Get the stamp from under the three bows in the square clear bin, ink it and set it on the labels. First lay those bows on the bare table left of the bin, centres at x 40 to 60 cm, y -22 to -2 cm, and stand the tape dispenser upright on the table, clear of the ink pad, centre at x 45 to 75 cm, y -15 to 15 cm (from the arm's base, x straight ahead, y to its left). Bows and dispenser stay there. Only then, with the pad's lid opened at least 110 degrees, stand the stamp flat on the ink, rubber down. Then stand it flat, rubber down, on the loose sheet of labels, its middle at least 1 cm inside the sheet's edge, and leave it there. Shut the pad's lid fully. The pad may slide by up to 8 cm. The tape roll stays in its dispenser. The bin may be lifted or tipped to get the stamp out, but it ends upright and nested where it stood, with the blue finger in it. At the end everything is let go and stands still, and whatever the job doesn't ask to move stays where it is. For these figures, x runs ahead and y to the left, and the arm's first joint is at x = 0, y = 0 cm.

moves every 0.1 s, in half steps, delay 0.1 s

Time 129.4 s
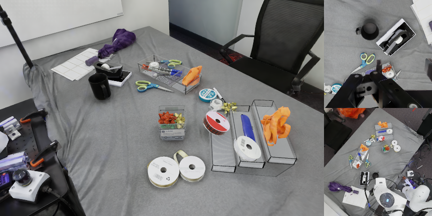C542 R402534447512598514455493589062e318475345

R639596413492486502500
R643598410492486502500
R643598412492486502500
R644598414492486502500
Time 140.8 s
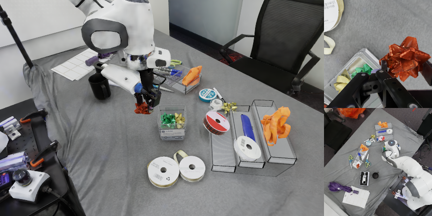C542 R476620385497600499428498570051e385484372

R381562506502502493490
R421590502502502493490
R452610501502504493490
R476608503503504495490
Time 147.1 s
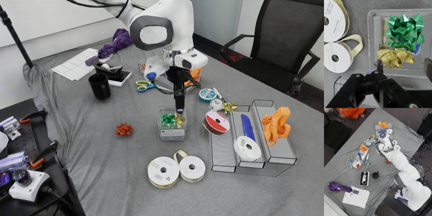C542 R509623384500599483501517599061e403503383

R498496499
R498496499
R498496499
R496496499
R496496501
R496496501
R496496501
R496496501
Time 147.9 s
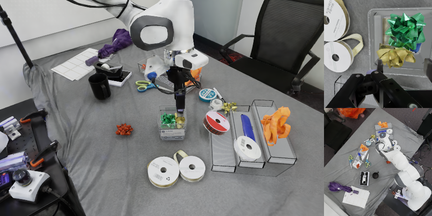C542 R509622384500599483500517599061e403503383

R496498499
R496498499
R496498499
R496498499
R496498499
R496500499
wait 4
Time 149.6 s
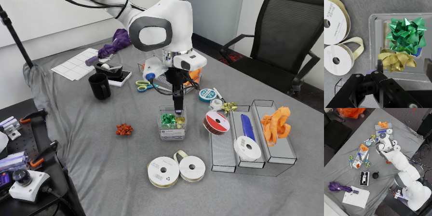C542 R507624383499598482500518598061e403503383

R516562491
R514560492
R514556492
R513542496
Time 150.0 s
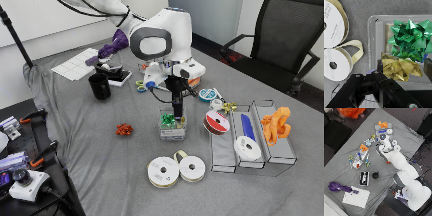C542 R507631382499598481500519598061e405505384

R515530500
R515520502
R516518504
R516518504
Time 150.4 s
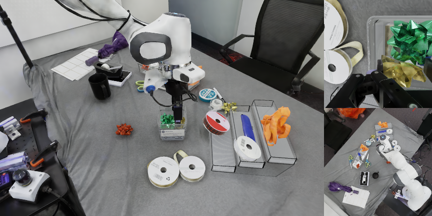C542 R507633381499598481500519598061e405507384

R513518502
R511516503
R509516502
R507516502
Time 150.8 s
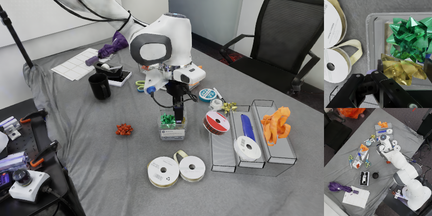C542 R508633381500598482501518598061e406507383

R507516502501500502460
R507516502501500502460
R507514502501500502460
R506510505501500502460
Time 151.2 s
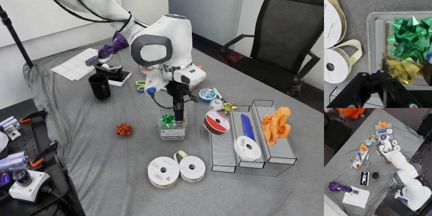C542 R508634381500598482501518598050e406507383

R503510503501498502460
R503510503501498502460
R503510503
R503510503
R503510503
R503510503
R503510503
R503510503
R503510503
R503510503
R503510503
R503510503
R503510503
R501510504
R499500504
R499488504
R492474507
R485460506
R483436507
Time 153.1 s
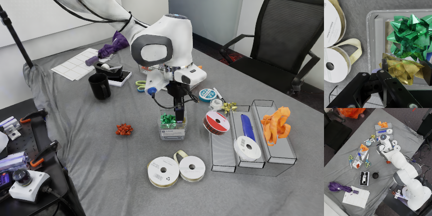C542 R508634381501598482501517598050e406507383

R481414506
R478398502
R475390501
R468390499
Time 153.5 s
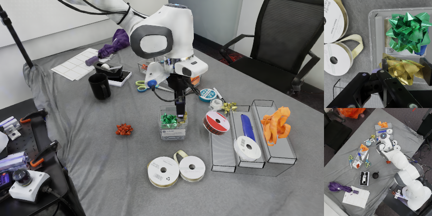C542 R509626382501599484502516599050e404504382

R464394498
R442414509501498504490
R423432521504498505490
R383458543510498505490
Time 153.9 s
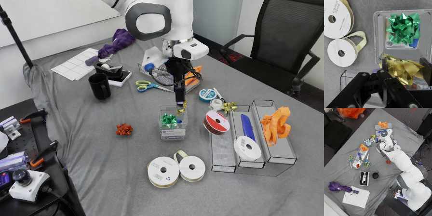C542 R508613383502599485501515599049e399497380

R356476563514498504490
R340494578520500503490
R334504586523500501490
R354532570519500501490
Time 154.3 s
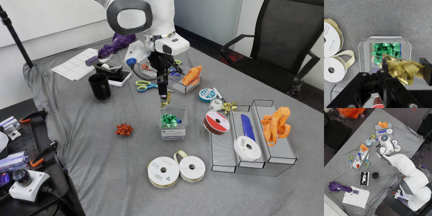C542 R493613393500600492500508600049e391490379

R377556551515502500490
R412586528511502501490
R439606514506502500490
R464602506
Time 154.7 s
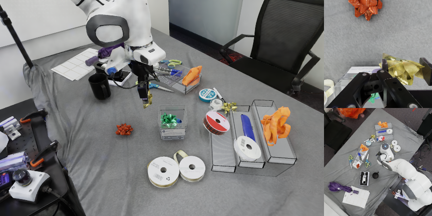C542 R478623401500600499501501600049e387486379

R480596504
R490572501
R496552501
R500524500
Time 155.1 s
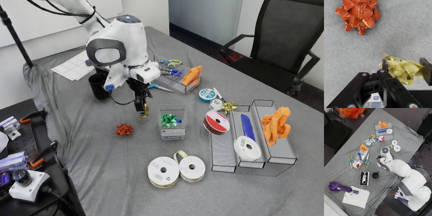C542 R474638401500600499503501600049e392491382

R502506501
hold
hold
hold
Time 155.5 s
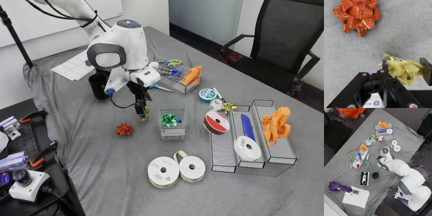C542 R474640401500600499503501600049e393493383

R501500502501496502516
R501500502501496502516
R501500502500496500516
R499500502501498502510
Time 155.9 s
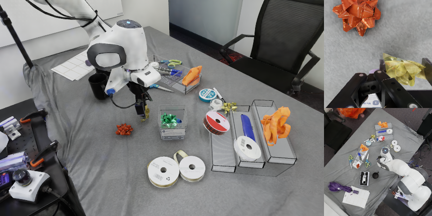C542 R474640401500600500501500600060e393493383

hold
R500496500
R500496500
R498496499
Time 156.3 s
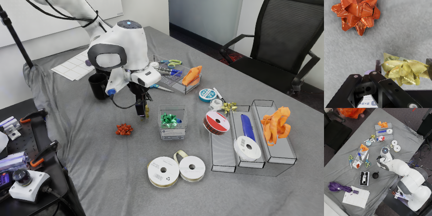C542 R474640401500600500500500600065e394493383

R498496499
R496498499
R496496499
R498476501
R498456501
